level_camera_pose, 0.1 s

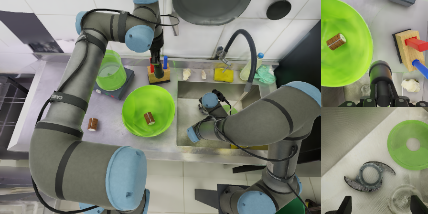R 311 1075 446, 26 93 24, 67 0 -74, 80. L -13 662 500, 9 100 -2, 10 1 100, 19. Camera 1223, 0 92 39, 100 0 0
R578769361526593524567500426080 L497666375509600498510501600019

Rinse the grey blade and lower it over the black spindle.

R578780370531593517548500412080 L479662379502600500507500600000
